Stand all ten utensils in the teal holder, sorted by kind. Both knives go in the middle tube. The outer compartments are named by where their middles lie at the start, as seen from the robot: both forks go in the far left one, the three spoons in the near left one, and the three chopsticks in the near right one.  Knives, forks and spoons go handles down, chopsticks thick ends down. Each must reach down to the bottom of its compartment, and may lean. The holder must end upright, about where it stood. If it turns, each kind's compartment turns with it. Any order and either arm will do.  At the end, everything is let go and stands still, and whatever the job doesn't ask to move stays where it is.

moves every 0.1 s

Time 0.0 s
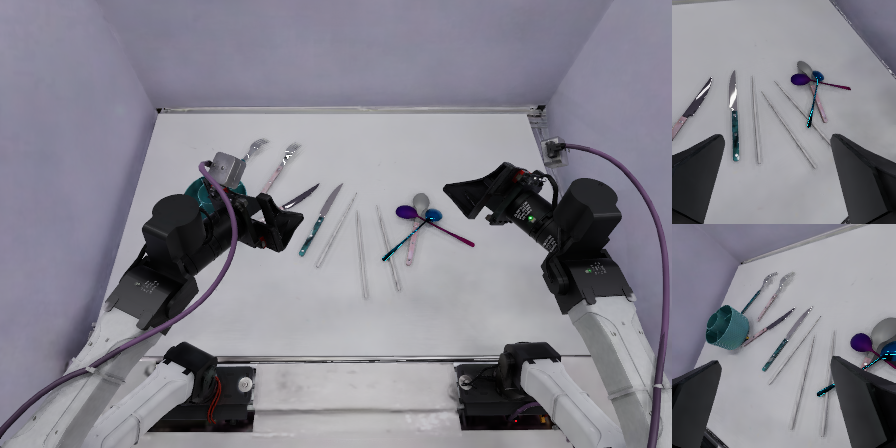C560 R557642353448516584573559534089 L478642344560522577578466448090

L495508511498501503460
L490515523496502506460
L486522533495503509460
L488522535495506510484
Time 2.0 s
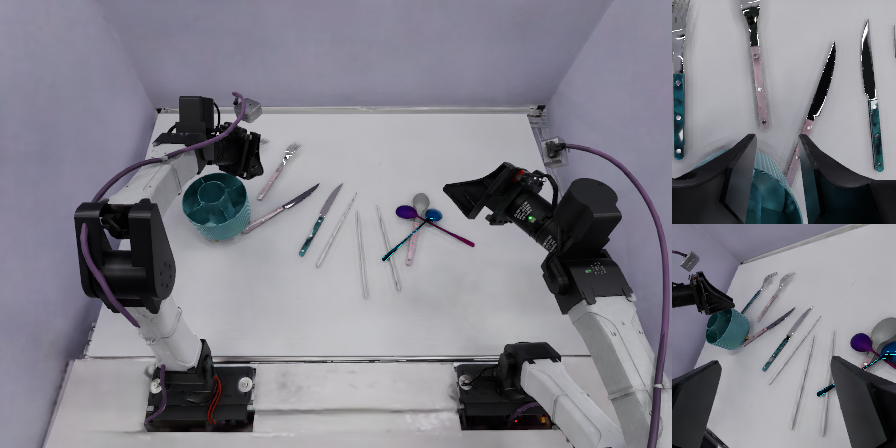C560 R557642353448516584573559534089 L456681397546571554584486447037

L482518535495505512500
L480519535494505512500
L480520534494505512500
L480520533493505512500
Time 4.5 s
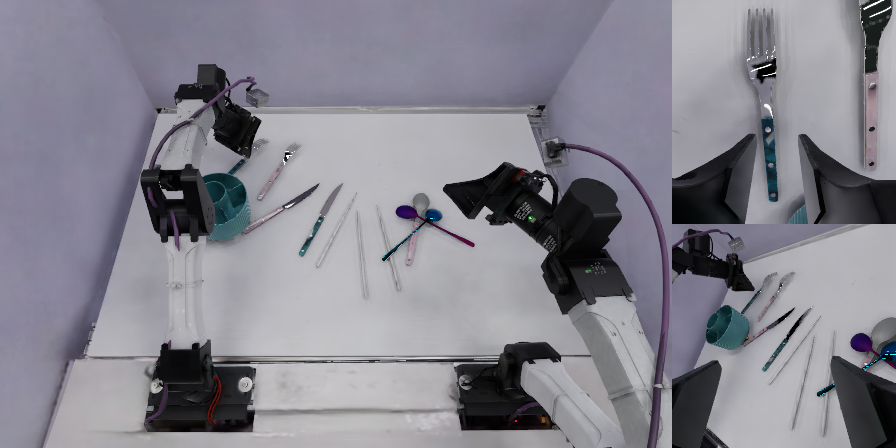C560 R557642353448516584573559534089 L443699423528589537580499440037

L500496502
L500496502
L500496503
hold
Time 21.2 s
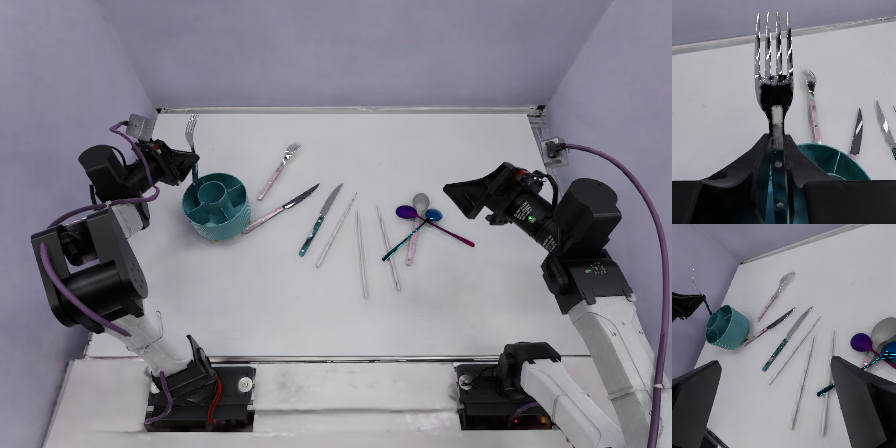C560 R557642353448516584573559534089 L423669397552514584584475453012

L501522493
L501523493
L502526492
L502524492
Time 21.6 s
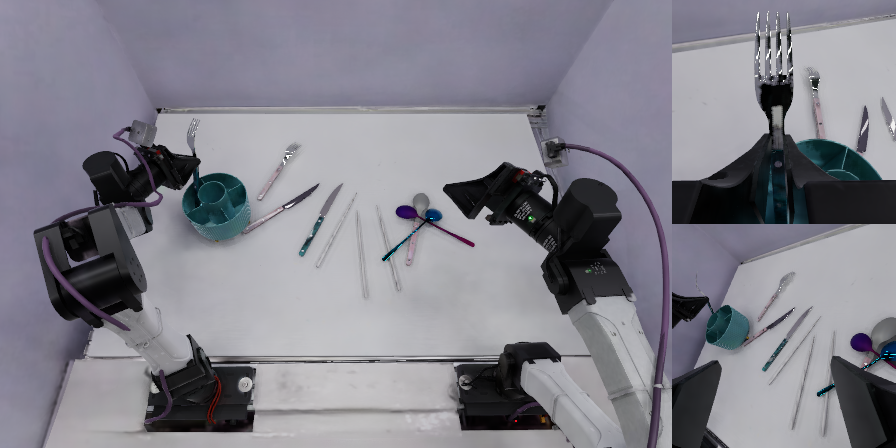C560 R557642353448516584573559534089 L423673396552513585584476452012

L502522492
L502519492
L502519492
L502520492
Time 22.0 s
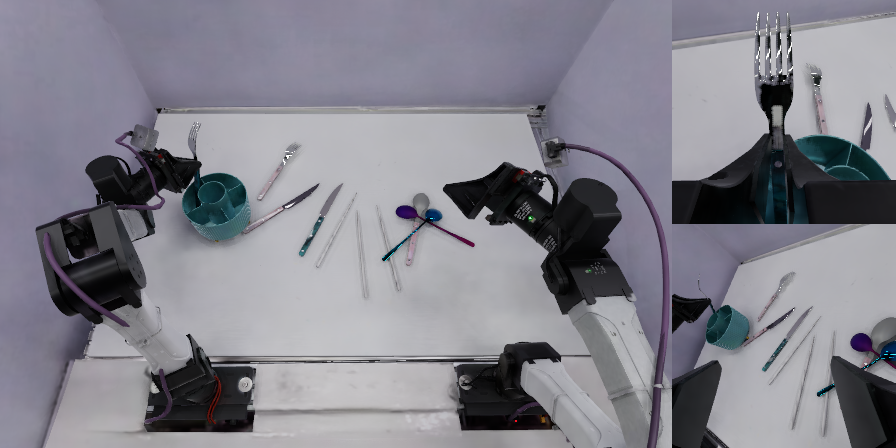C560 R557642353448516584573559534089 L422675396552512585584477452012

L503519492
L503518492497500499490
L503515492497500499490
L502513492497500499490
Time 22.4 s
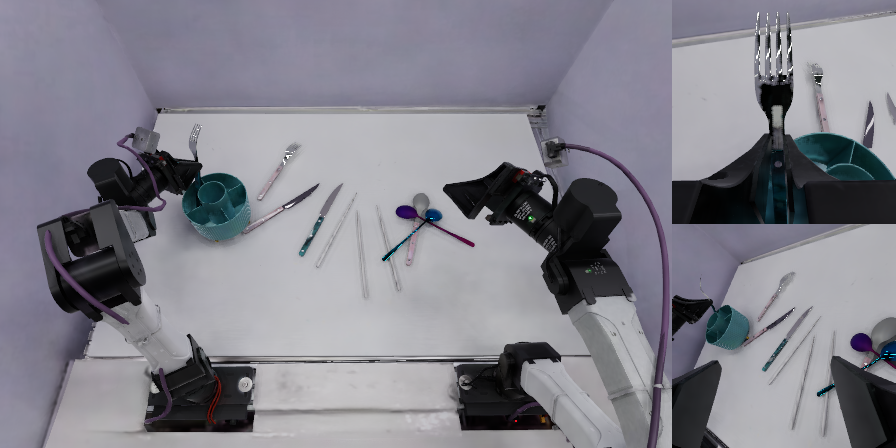C560 R557642353448516584573559534089 L422676396552512585584477452012

L503513492497500499490
L502514492496500499490
L502512493497500499490
L501508496
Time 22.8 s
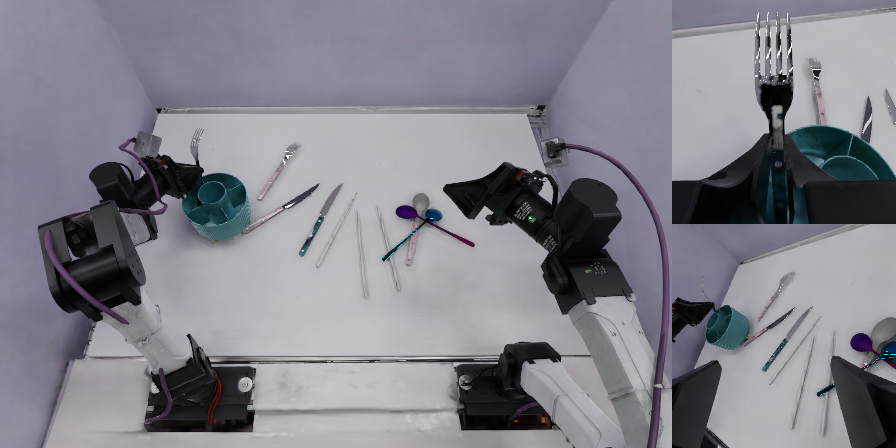C560 R557642353448516584573559534089 L423678395552513584584475452012

L501505498
hold
hold
hold
L500501500500500500525
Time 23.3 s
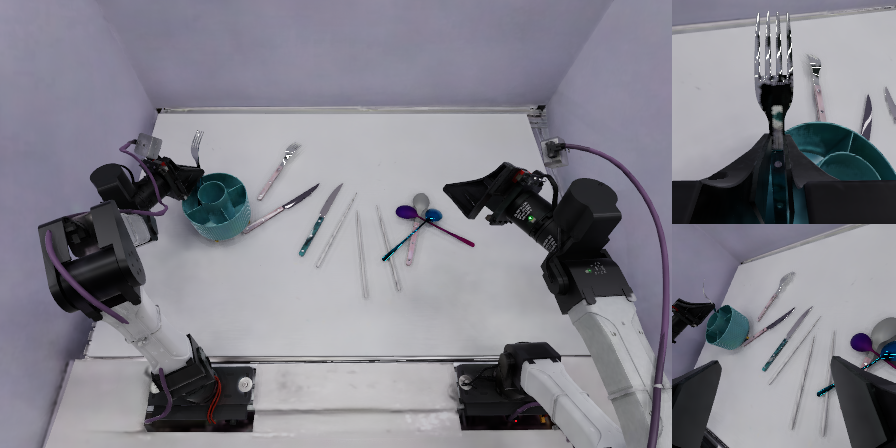C560 R557642353448516584573559534089 L423679394552513584584475452012

L500501500500500500525
L500501500499500500523
hold
hold
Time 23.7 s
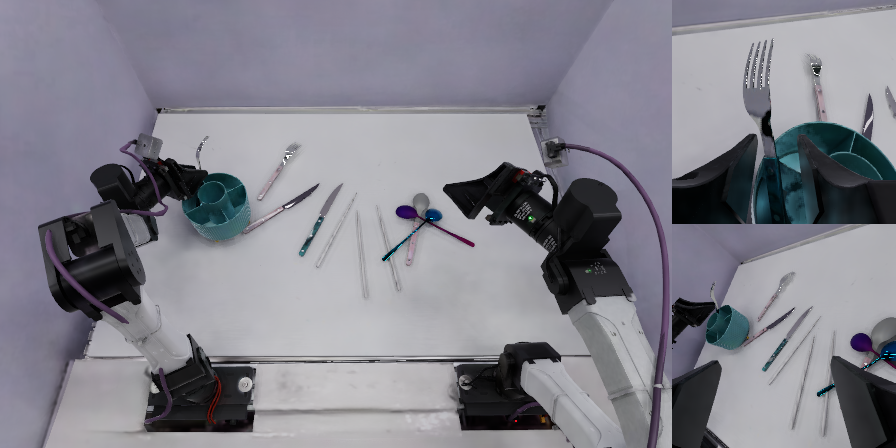C560 R557642353448516584573559534089 L423679394552513584584476452036

hold
hold
L502489493497500501500
L504478487495500503500
L517474487491500508500
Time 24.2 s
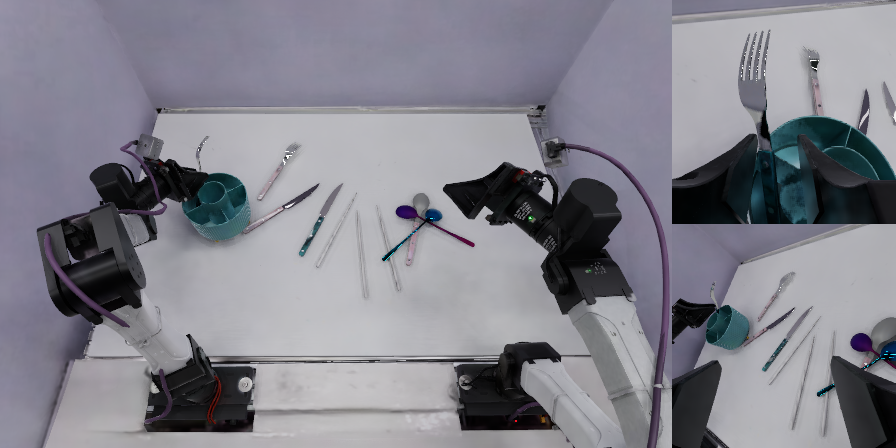C560 R557642353448516584573559534089 L423680393552517584584473453036

L529471490488500513500
L537485500485500516500
L541499507481500517500
L534515512479498517500
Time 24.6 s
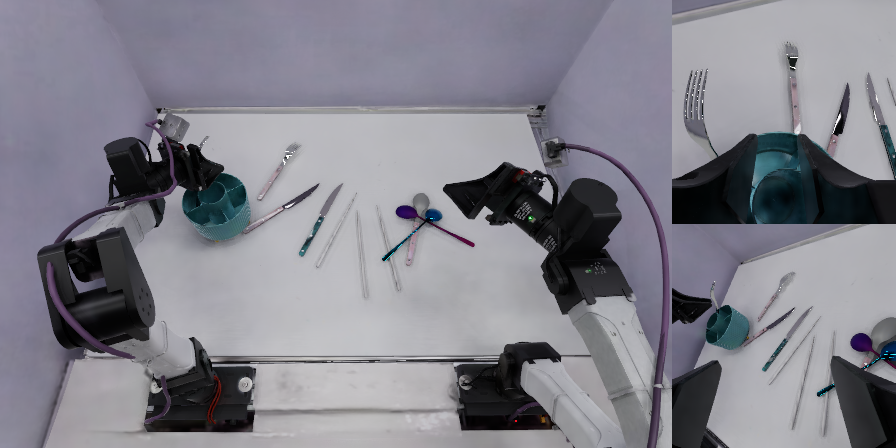C560 R557642353448516584573559534089 L435671392553530579585480451036

L527522515479496517500
L522525520480495517500
L521528523481495517500
L520528524482496517500
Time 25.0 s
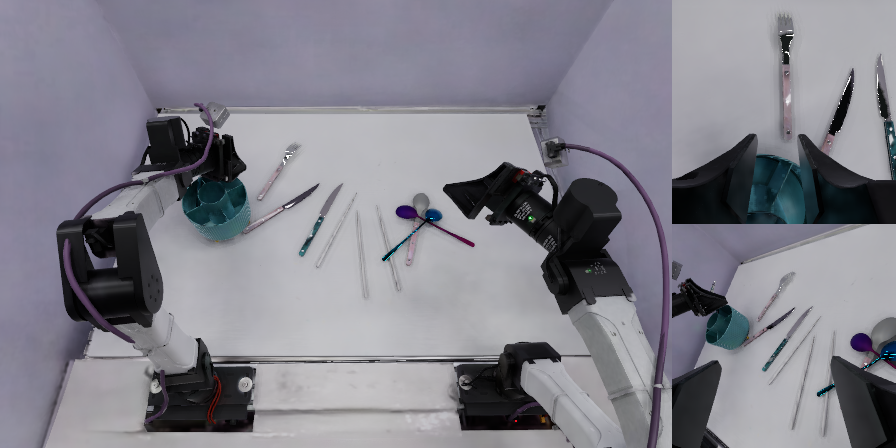C560 R557642353448516584573559534089 L447679398547554570587484454036

L519525525484496517500
L518523526485497516500
L517522526486497516500
L517522526486497515500
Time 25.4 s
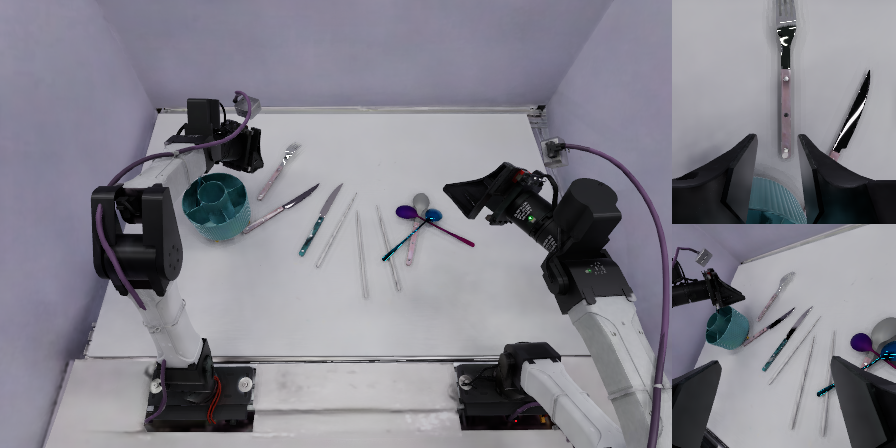C560 R557642353448516584573559534089 L454686405540568562589488455036

L517522525487497515500
L511514516490498512500
L509513513491498511500
L508510511492498510500
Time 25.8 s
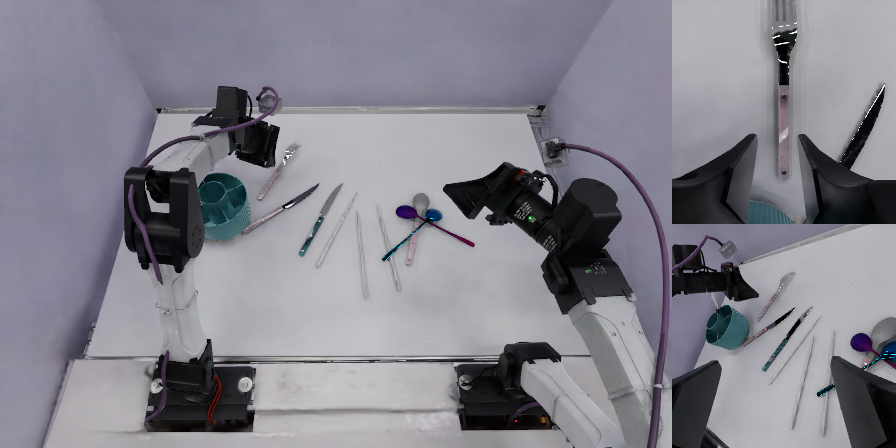C560 R557642353448516584573559534089 L460694412532579553590493456036

L509508516493498509500
L508506511495499507500
L507506506495499507500
L505504505495499506500
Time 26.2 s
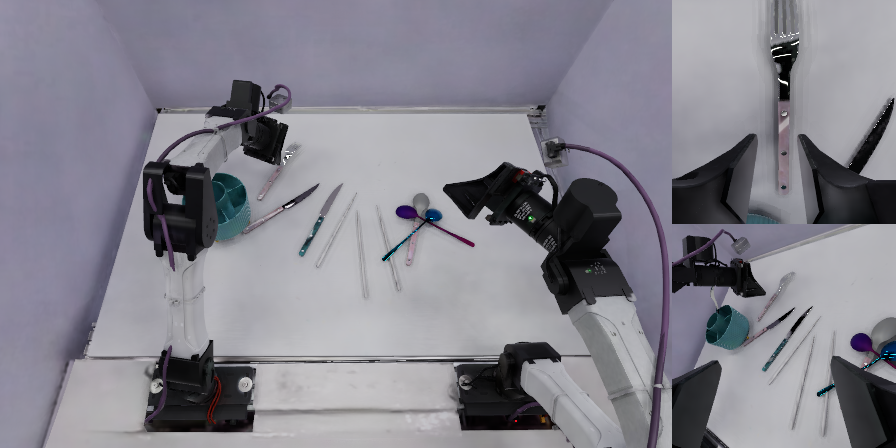C560 R557642353448516584573559534089 L463698416527584547590496457036

L506500509497499506500
L507501509497499505500
L507502505497499505500
L507502505497499505500
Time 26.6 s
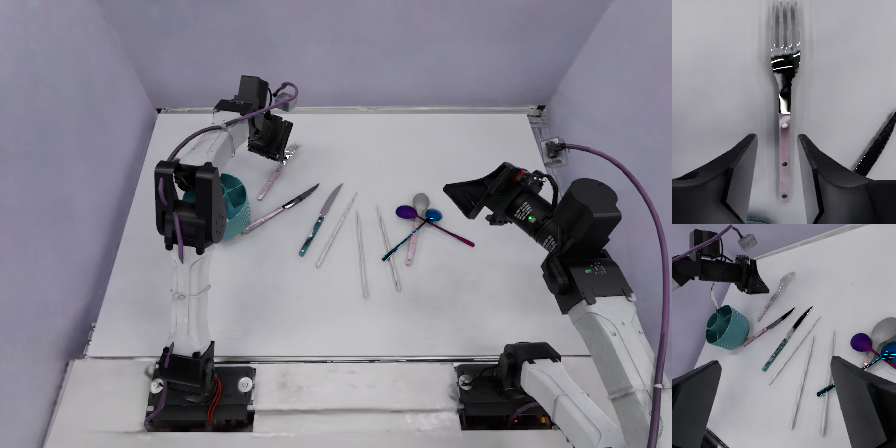C560 R557642353448516584573559534089 L464700419524586544590497456036

L506501505497499505500
L506500506498499504500
L504498503498499504500
L502497500499499503500
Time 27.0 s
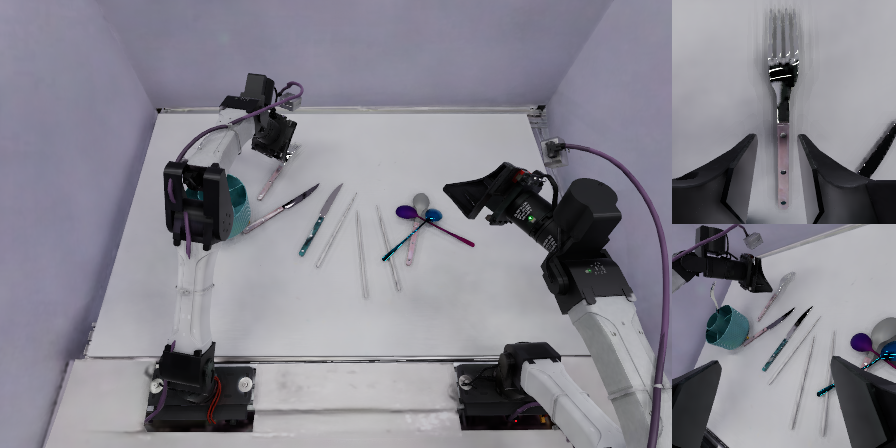C560 R557642353448516584573559534089 L465701420522588542590498456036

L502495500
L502494501
L502494502
L503494502
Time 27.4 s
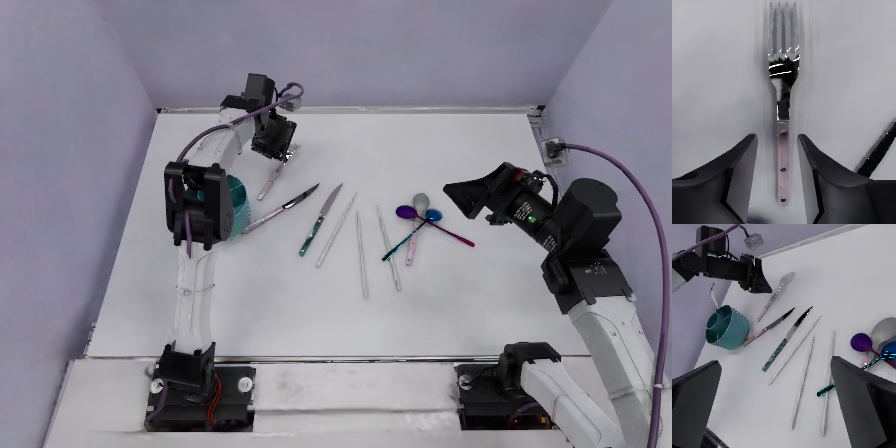C560 R557642353448516584573559534089 L465701420521589541590499456036

L503494503
L503496502
L501498501
hold
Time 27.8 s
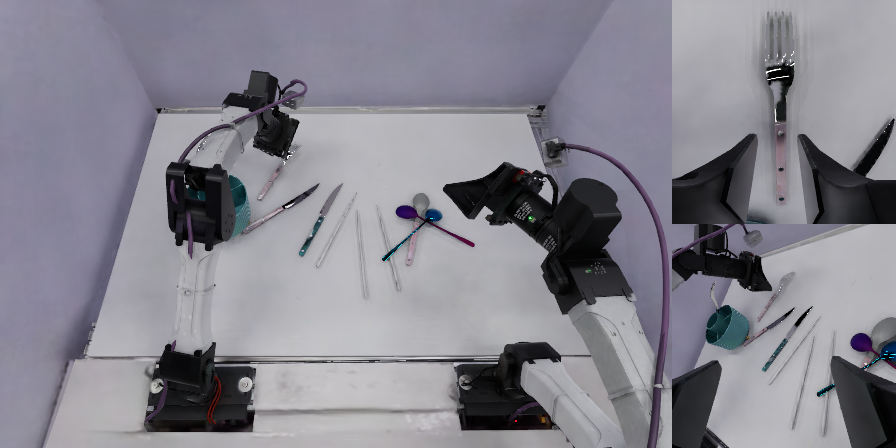C560 R557642353448516584573559534089 L466699420520588543590500456036

L498502500
L499502500
L499502500
hold
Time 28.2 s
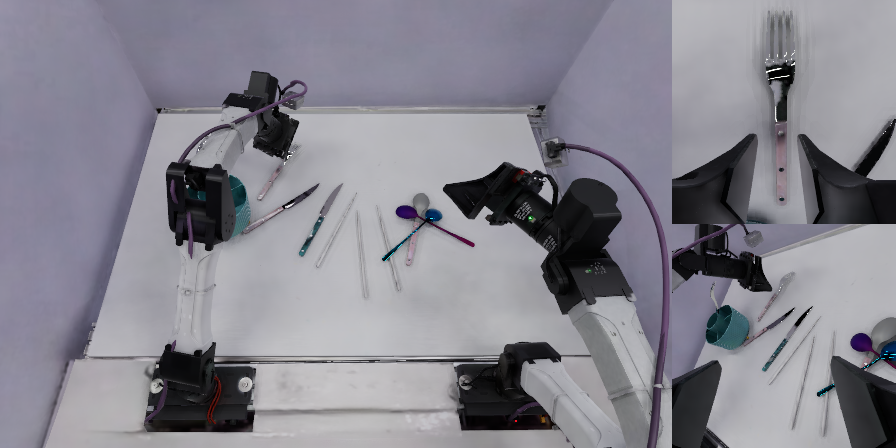C560 R557642353448516584573559534089 L466700420520588542590501456036

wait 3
L500508501
L501515502
L502520503
L502519503
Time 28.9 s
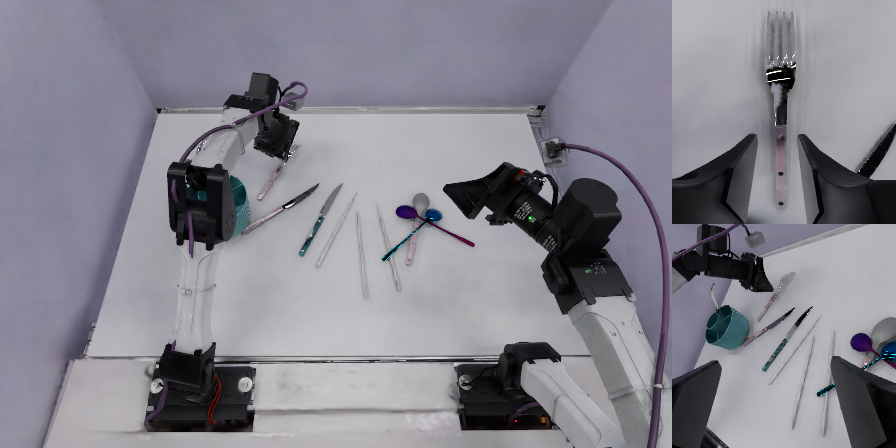C560 R557642353448516584573559534089 L466702421520588542590500457036

L502520502
L502518502
L503517502501501500500
L503517503
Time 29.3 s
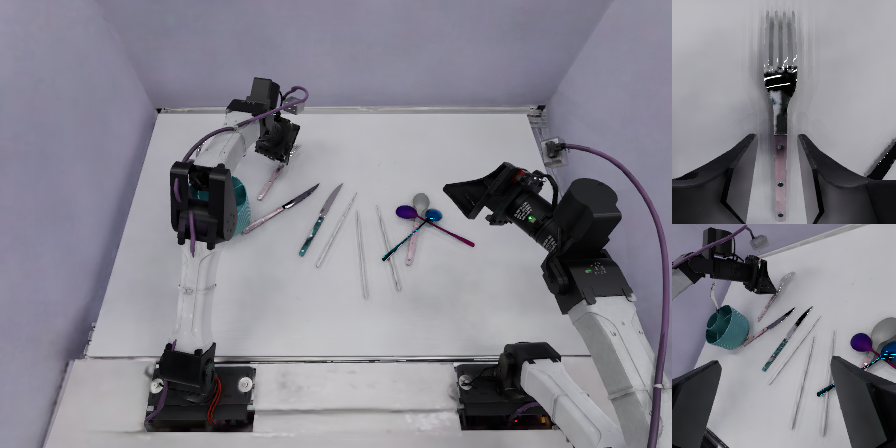C560 R557642353448516584573559534089 L467705421520589542590500457036

L503516502
L503516502
L503516501
L503514501
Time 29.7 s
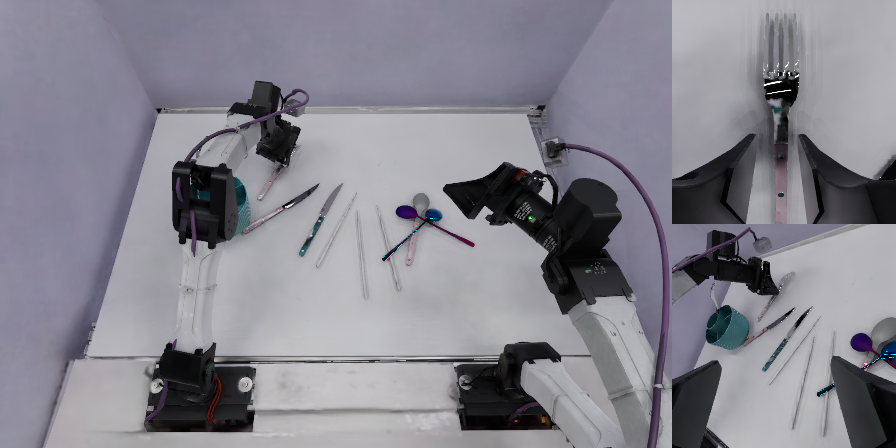C560 R557642353448516584573559534089 L467707422520588542590500457036

L503512500
L503509500
L503508500
L503507500
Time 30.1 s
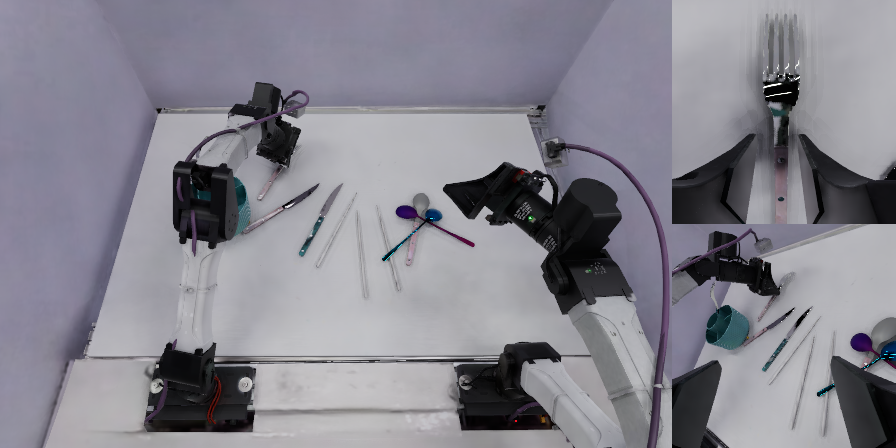C560 R557642353448516584573559534089 L467708422520588542590500457036

L503507499
L503507499
L503505499
L502500501
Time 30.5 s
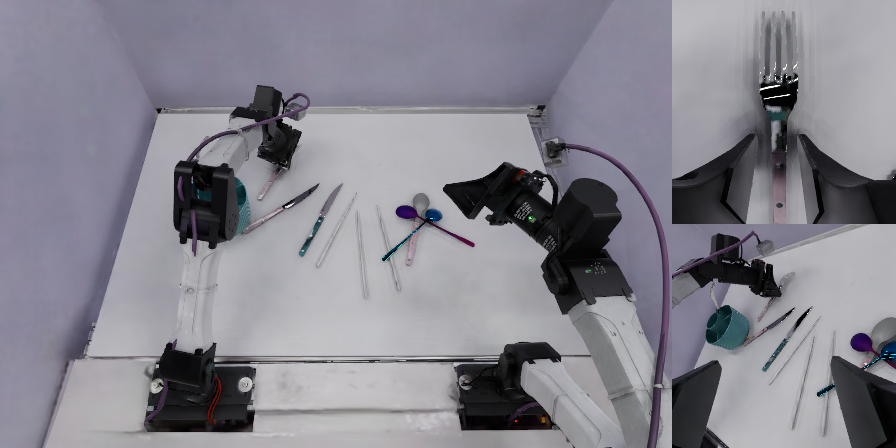C560 R557642353448516584573559534089 L467710422520588542590500457036

L501500501
hold
hold
hold
hold
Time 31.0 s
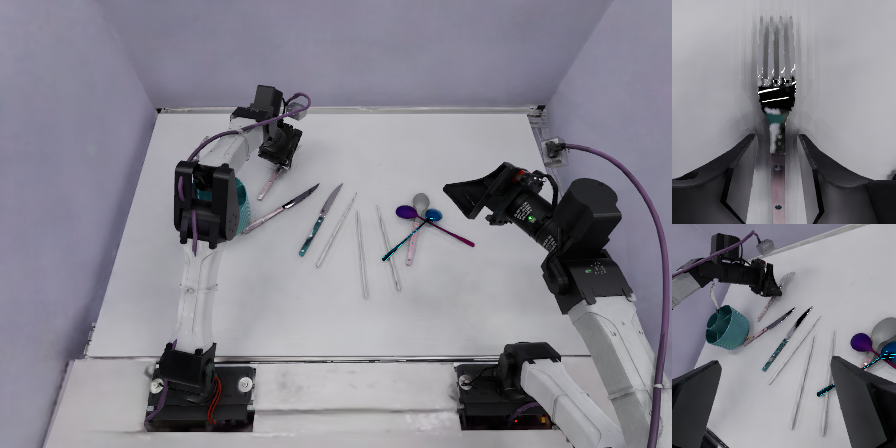C560 R557642353448516584573559534089 L468710422520588543590500456036

L499501499499501500464
L499501499499501500464
L499500499499501500476
L499500499500501500490
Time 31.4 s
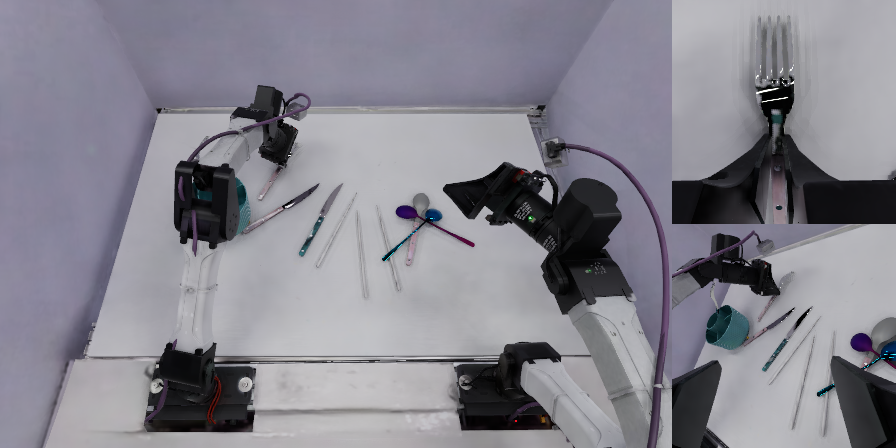C560 R557642353448516584573559534089 L468710422520588543590501456011

L499500499500500500490
L499500499499500500490
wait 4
L501486498
L503472496
L513464490
L523459485
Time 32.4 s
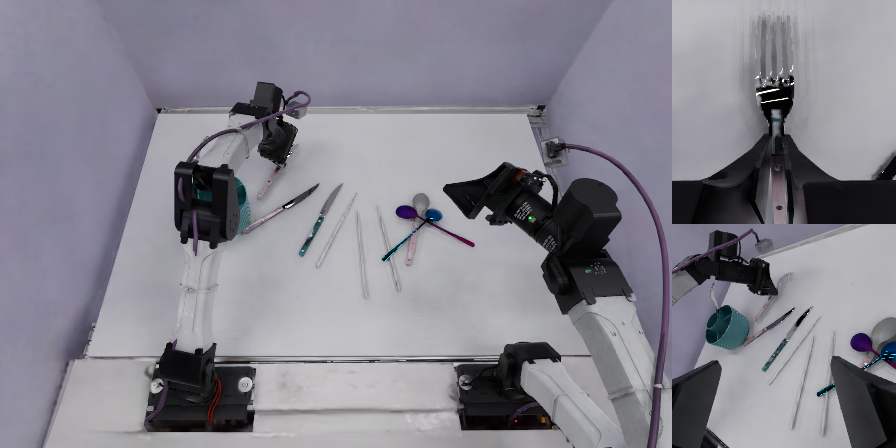C560 R557642353448516584573559534089 L468708420520590539590500456011

L534462479
L541459475504500499490
L538452472508498498490
L531447474511496497490
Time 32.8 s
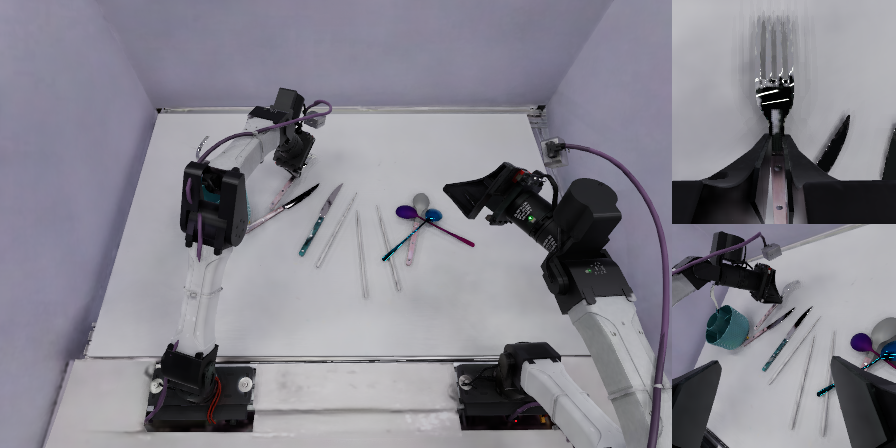C560 R557642353448516584573559534089 L479706409520592534588499452011

L515441479517493495490
L504435485522492493490
L493433490525491491490
L488431495528491491490
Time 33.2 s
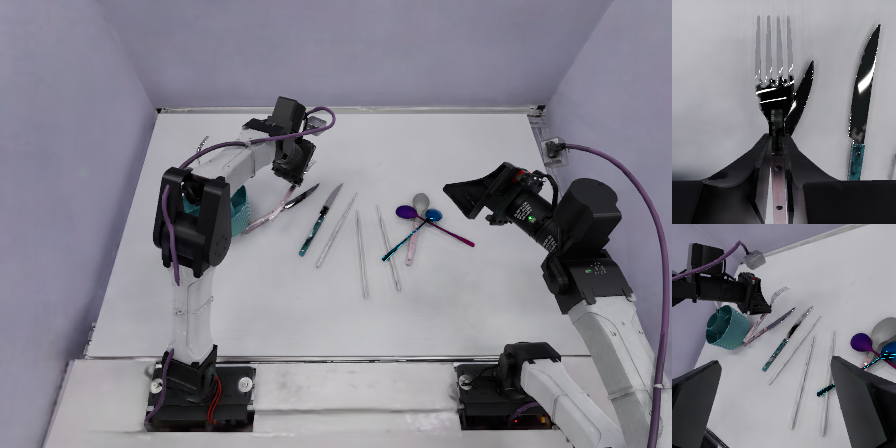C560 R557642353448516584573559534089 L479697397520589542589500455011

L485432499529491490490
L481436500528491490490
L477438500528491490490
L473439500528491490490
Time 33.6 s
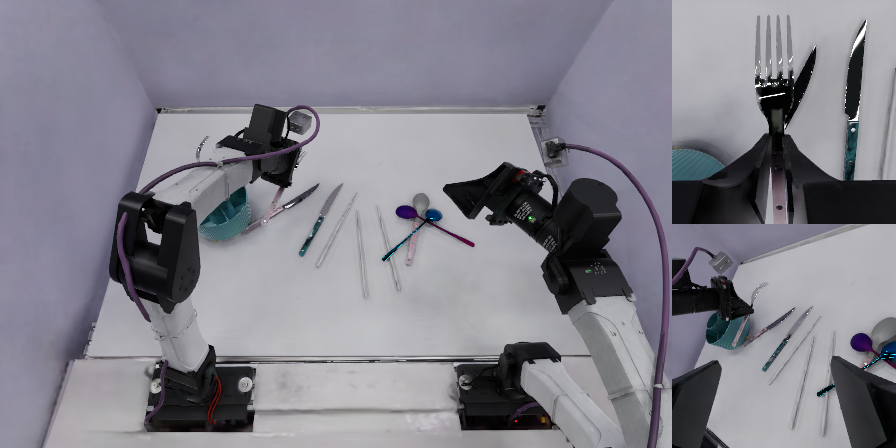C560 R557642353448516584573559534089 L473685392523579557591502459011

L471440499528491490490
L472439499528491490490
L472439499528492491490
L473440498527492491490
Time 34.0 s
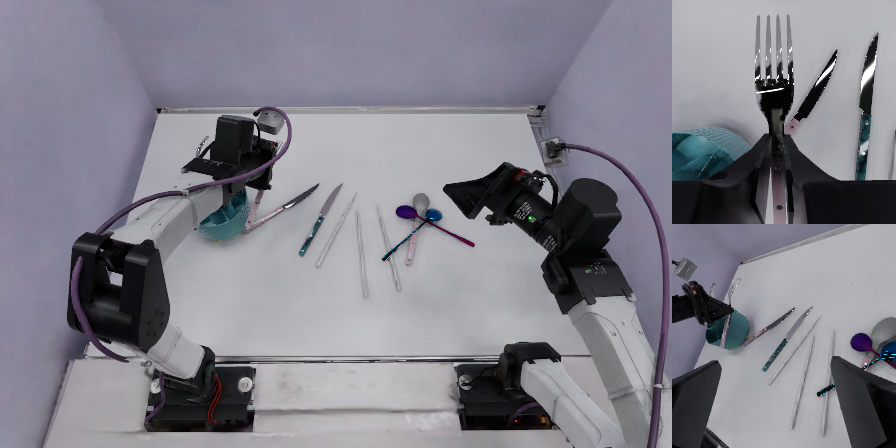C560 R557642353448516584573559534089 L463675387522566571594504467011

L472442497527493491490
L471443496527493491490
L471443495527494490490
L472443495527495490490
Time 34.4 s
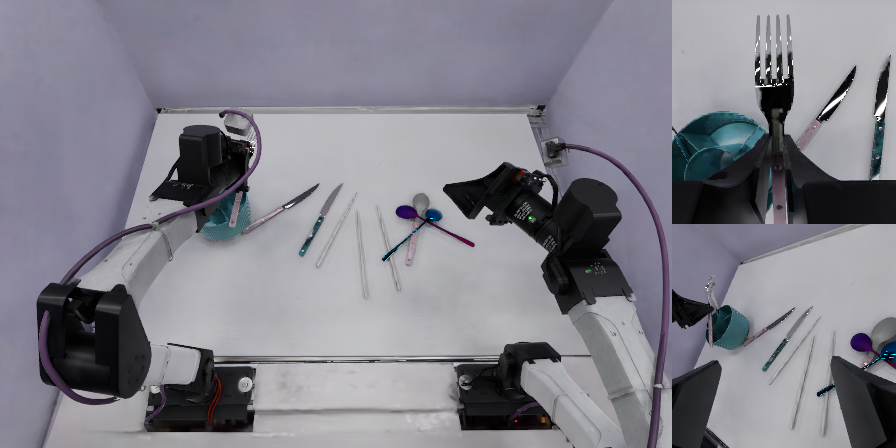C560 R557642353448516584573559534089 L454667384519554582597504474011

L471442496527496490490
L471443497527497491490
L470445500527497491490
L470448502527498492490
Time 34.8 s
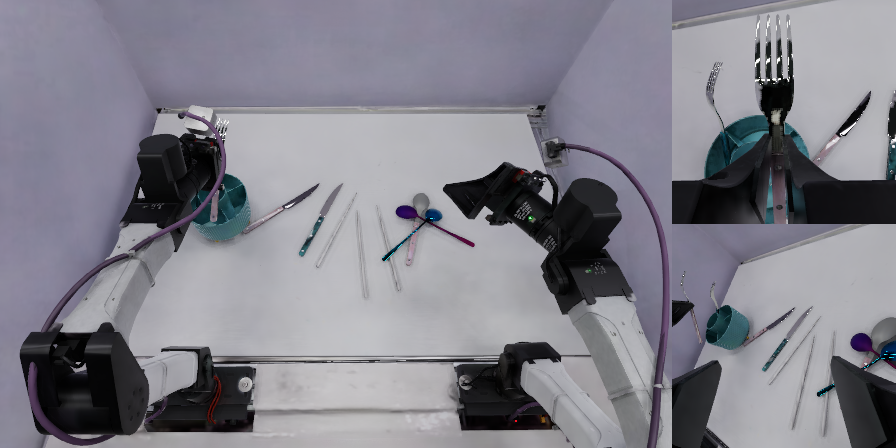C560 R557642353448516584573559534089 L440656382516537592598502482011

L469451508526499492490
L468453512525499493490
L473457519523500494490
L480465522520501495490
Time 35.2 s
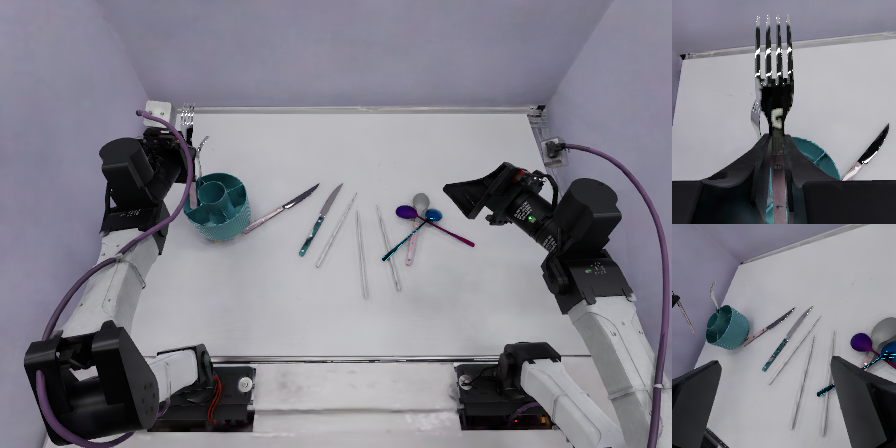C560 R557642353448516584573559534089 L428649385512522597599499488011

L486473522516502496490
L494472515515503497490
L495466514515503499490
L496463514515502500490
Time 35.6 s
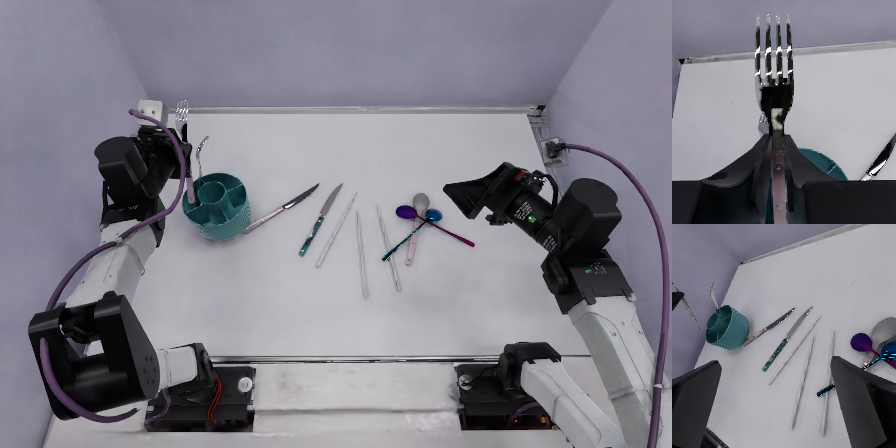C560 R557642353448516584573559534089 L425652390514520597599496487011

L495465515514502500490
L495466514513501500490
L495465513514501500490
L496463512514501500490
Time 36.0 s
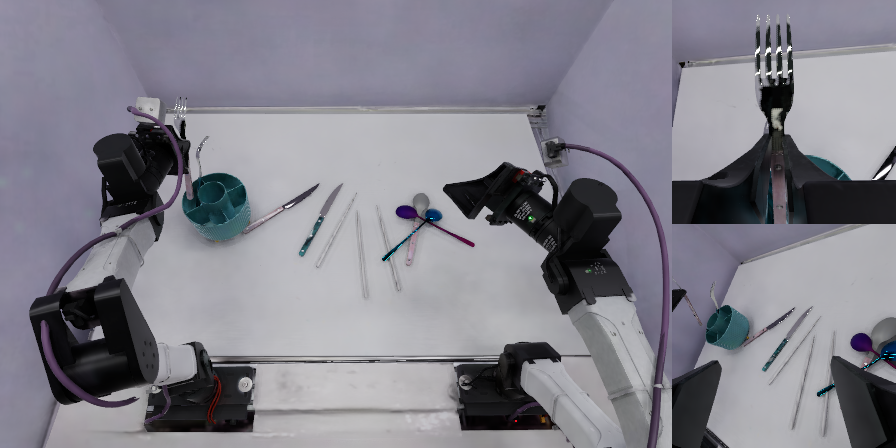C560 R557642353448516584573559534089 L423653392514519597599496487011

L496463513514501500490
L496464512513501500490
L497464510513501500490
L498464507513500500490
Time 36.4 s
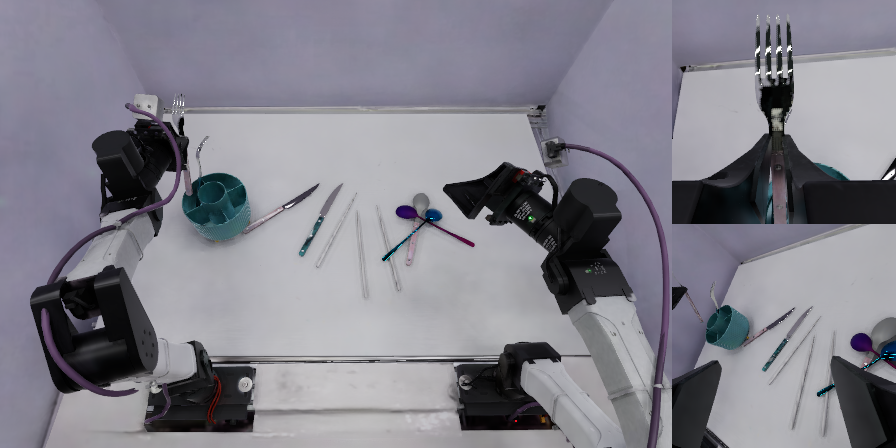C560 R557642353448516584573559534089 L422653395514518597599495486011

L499464505512500500490
L500464504512500501490
L500465504512500501490
L500465504512500501490
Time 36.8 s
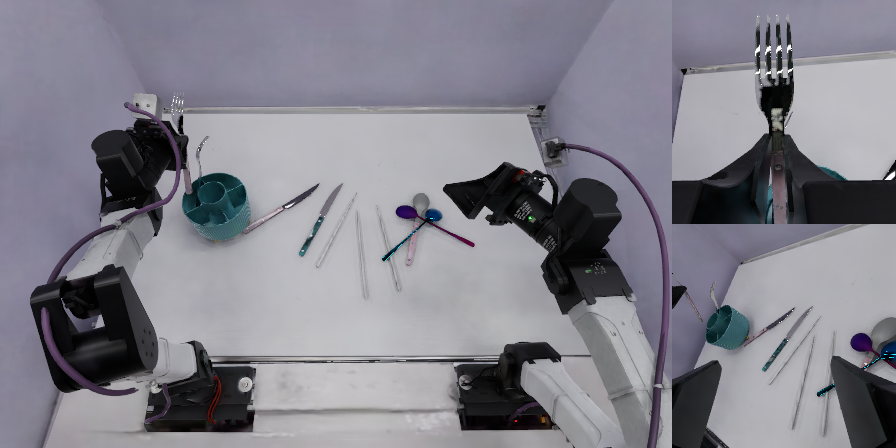C560 R557642353448516584573559534089 L422652395514516598599495486011

L499467504511500501490
L500472502509500501490
L501480500506501501490
L501489498504501500490
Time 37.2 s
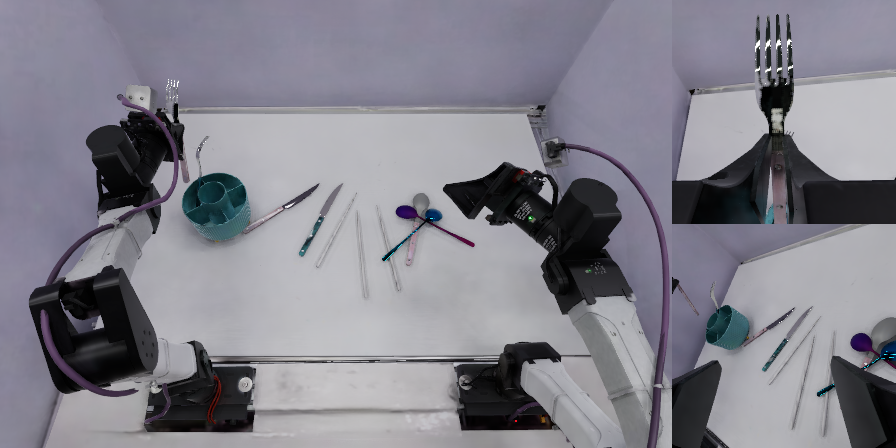C560 R557642353448516584573559534089 L422645397514508599599497486011

L501495498
hold
L500503499
L500505499
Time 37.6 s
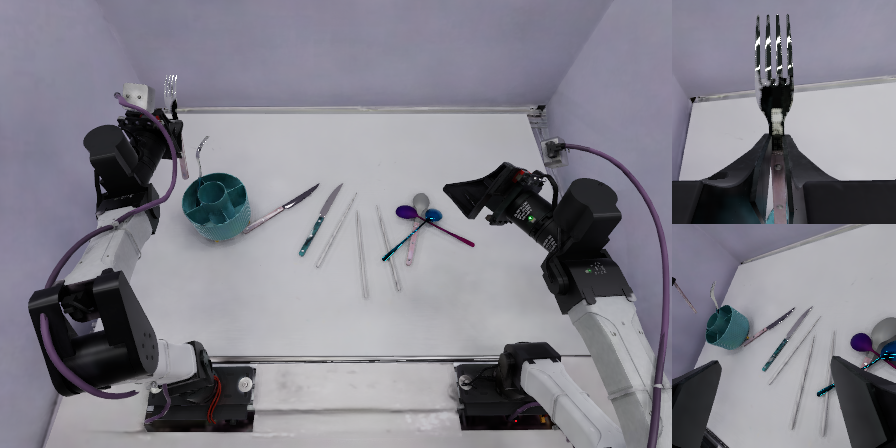C560 R557642353448516584573559534089 L422643397515506599599497485011

L500505499
L500505499
L500505499
L500505499
L500505499
L500505499
L500505499
L501520497
L502534495
L502536495
L503538497
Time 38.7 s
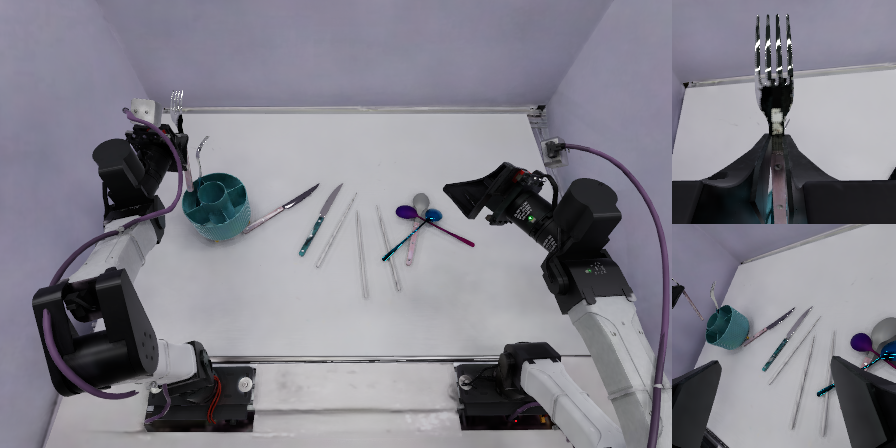C560 R557642353448516584573559534089 L423651394515509598599496485011

L502536500
L502534501
L501539500
L502533500
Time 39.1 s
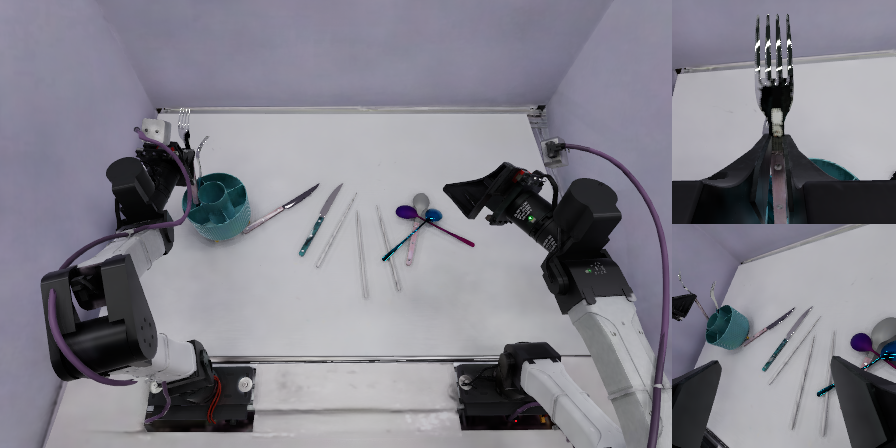C560 R557642353448516584573559534089 L423662393515509598599496485011

L502530500503500501490
L501522500
L502518501
L502514500503500501490
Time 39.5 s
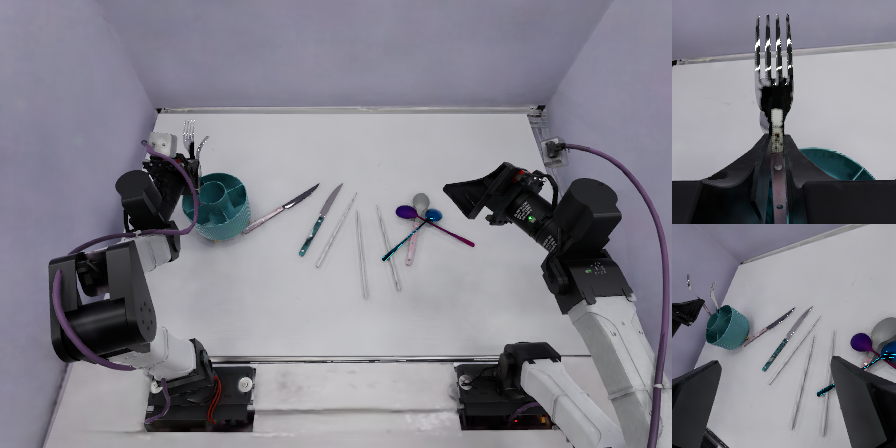C560 R557642353448516584573559534089 L423668392515508599599496485011

L502517500
L503520499
L502518500
L502516500
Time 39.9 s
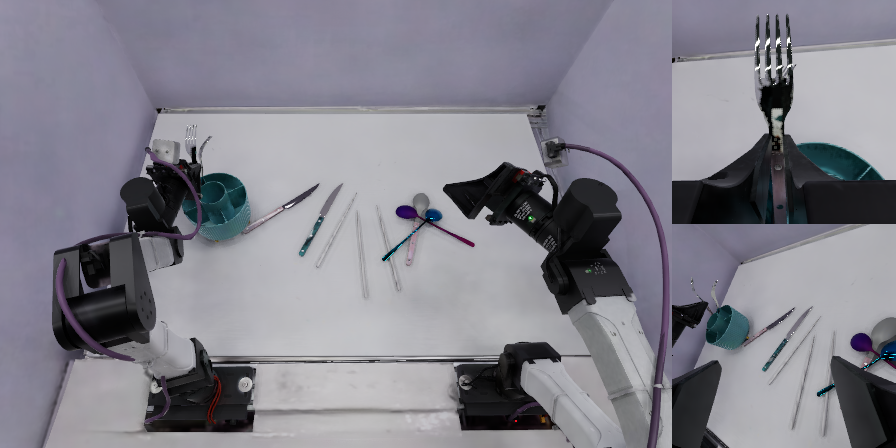C560 R557642353448516584573559534089 L423672392515507599599497485011

L502514500
L503515499
L503516499
L503515499
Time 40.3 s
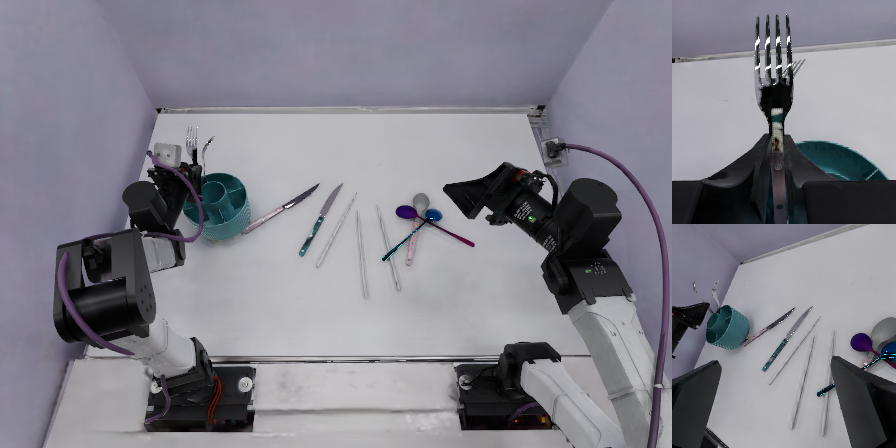C560 R557642353448516584573559534089 L423673392515506599599497485011

L503514499
L503513499
L503511499
L503511499
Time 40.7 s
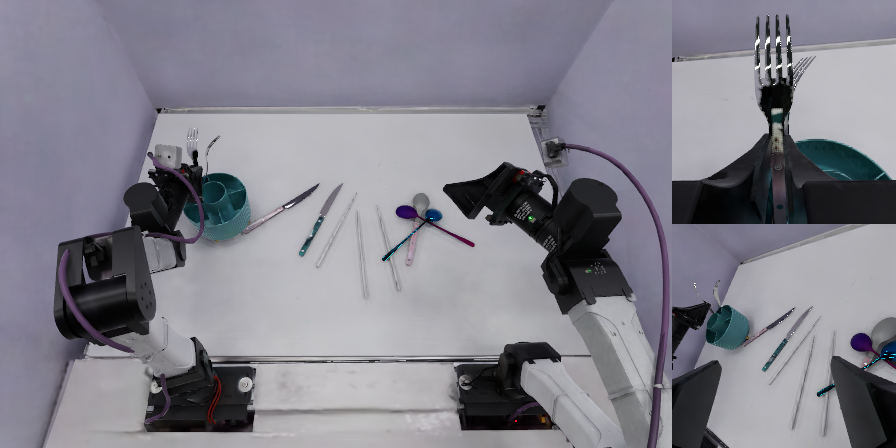C560 R557642353448516584573559534089 L423674392515506599599497485011

L503511500
L503510500
L503508500
L502508499
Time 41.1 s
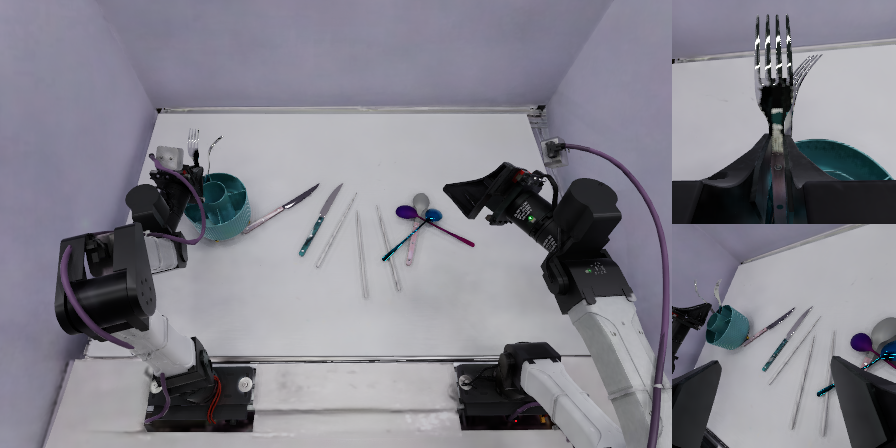C560 R557642353448516584573559534089 L424675392515505599599498485011

L502508499
L502508499497500500490
L502508499497500499490
L501507498497500499490
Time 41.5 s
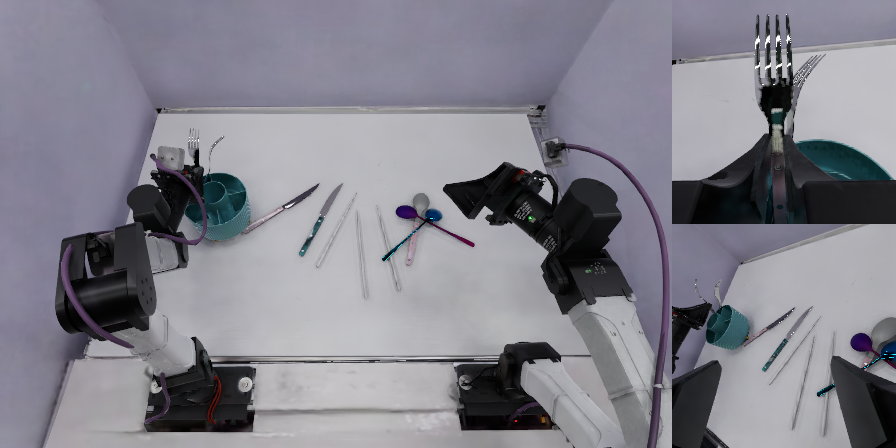C560 R557642353448516584573559534089 L424675392514505599599499486011

L501507498497500499490
L501507498497501499490
L501507498497501499490
L501507498497501499490
L501506498497501499490
L501506499497501499490
L501506499497501499490
L501506499
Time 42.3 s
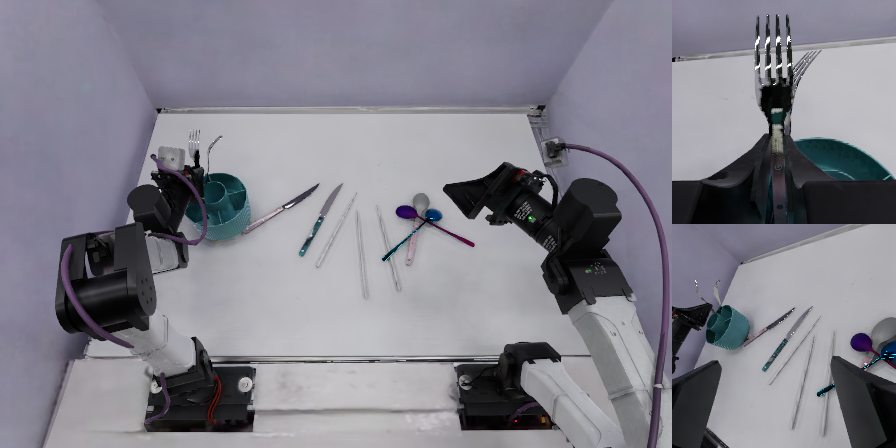C560 R557642353448516584573559534089 L424676392514506599599498486011

L501504499
hold
hold
L500499500500500500526
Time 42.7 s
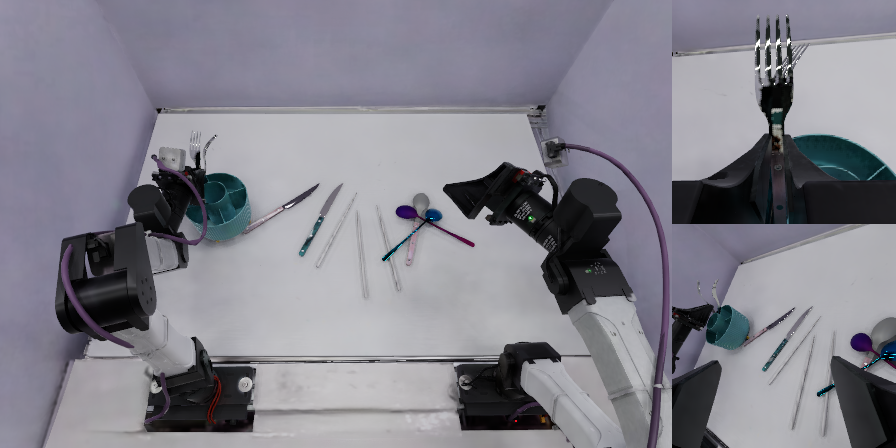C560 R557642353448516584573559534089 L424677392515507599599498486011

L500499500500500500526
L500499500500500500523
L498493502503499501500
L498493502503499501500
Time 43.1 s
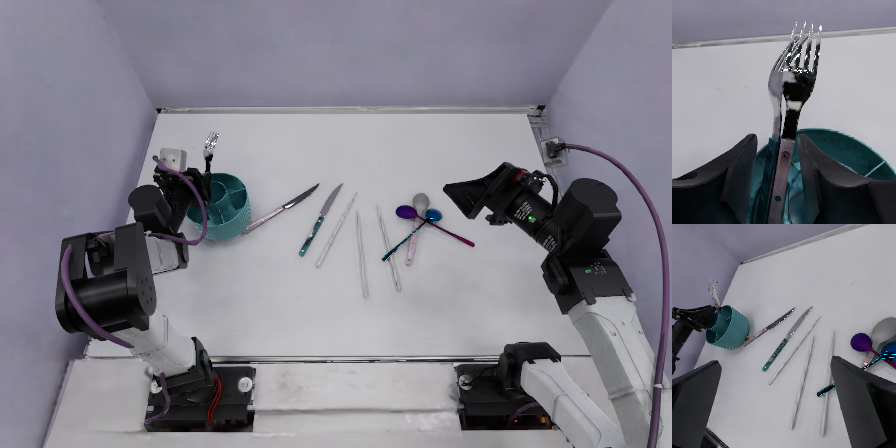C560 R557642353448516584573559534089 L425678391516510598599496485036

L498493502503499501500
L498493502503499501500
L503485495500500502500
L508476487496500503500
L521478488489501505500
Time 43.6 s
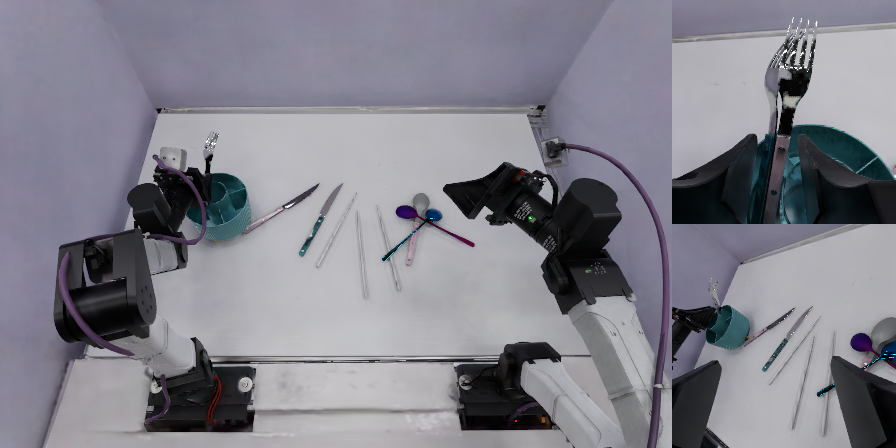C560 R557642353448516584573559534089 L426676389517513598599495484036

L531481492484502508500
L536495500479502510500
L533505506476501511500
L530510504474499512500
